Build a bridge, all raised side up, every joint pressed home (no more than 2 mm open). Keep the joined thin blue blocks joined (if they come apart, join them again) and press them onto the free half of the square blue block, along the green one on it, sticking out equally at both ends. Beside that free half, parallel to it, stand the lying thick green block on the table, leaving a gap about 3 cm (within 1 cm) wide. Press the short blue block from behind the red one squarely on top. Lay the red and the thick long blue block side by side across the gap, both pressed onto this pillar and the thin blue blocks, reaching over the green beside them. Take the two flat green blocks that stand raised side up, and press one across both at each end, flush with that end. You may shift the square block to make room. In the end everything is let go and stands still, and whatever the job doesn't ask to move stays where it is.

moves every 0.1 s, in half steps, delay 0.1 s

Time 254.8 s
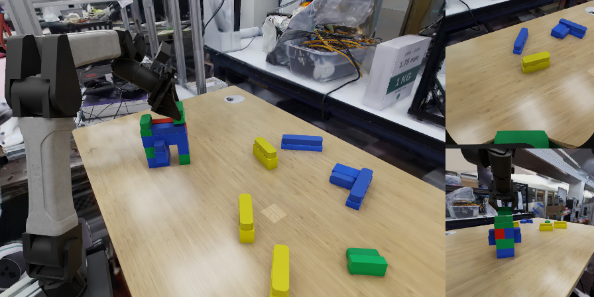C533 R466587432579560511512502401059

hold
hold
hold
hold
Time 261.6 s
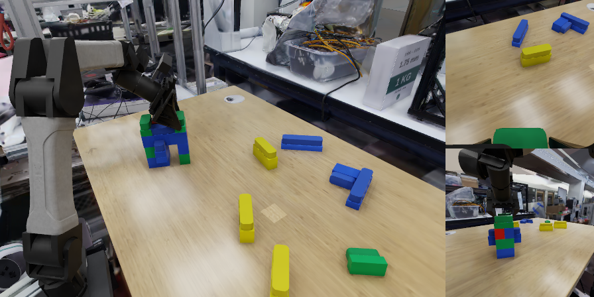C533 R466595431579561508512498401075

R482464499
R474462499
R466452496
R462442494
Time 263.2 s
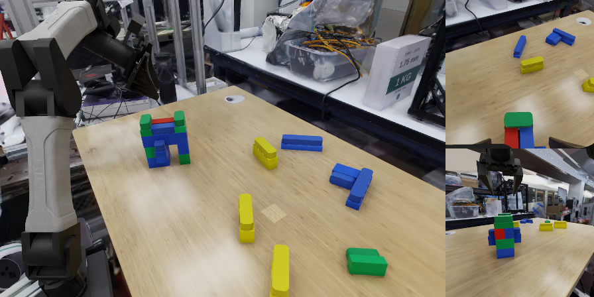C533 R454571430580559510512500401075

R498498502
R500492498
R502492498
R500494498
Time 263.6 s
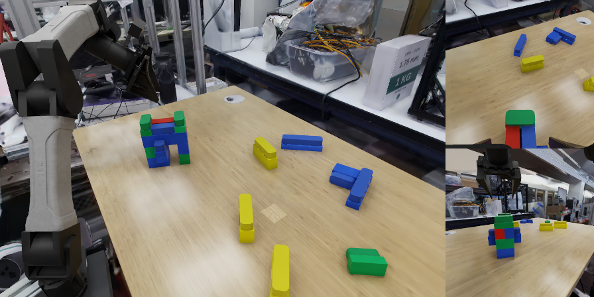C533 R454572431581559509512499401075

R500496498
R500496498
R500496498
R500496498
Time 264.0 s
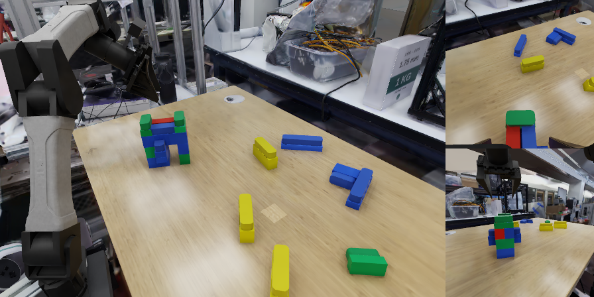C533 R454572431581559509512499401075

R500496498
R500496498
R500496498
R500496498
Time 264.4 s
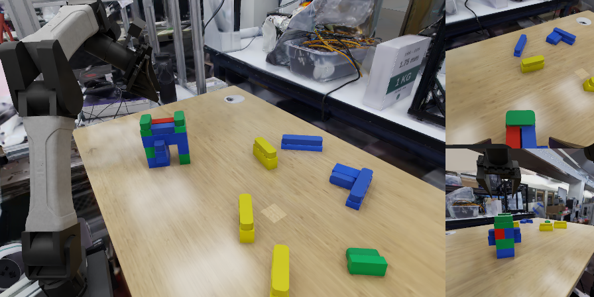C533 R454572431581559509512499401075

R500496498
R500498498
hold
hold
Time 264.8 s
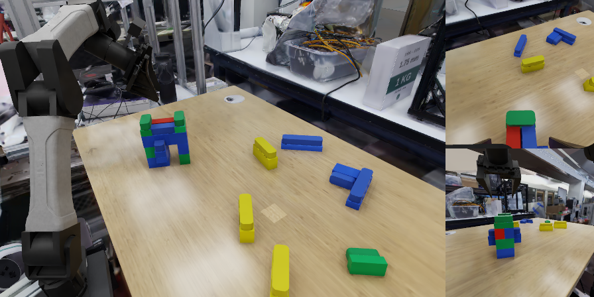C533 R454572431581558509512499401075

hold
hold
hold
hold
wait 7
done
